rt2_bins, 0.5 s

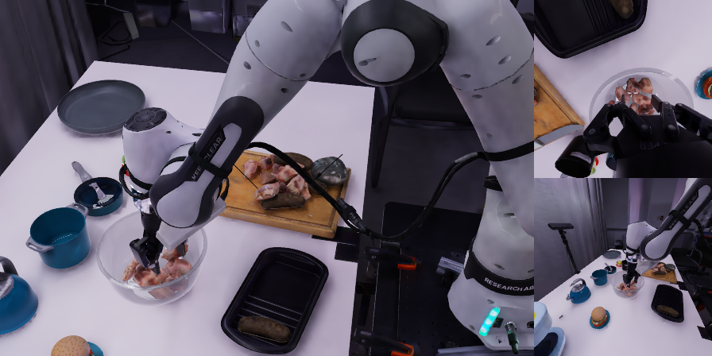R 604 3 85, 0 0 -100, 52 86 0, 61. Camera 260 712 970, 15 -74 -66, -98 -20 0

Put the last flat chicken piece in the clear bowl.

0 115 66 156 128 127 162 17
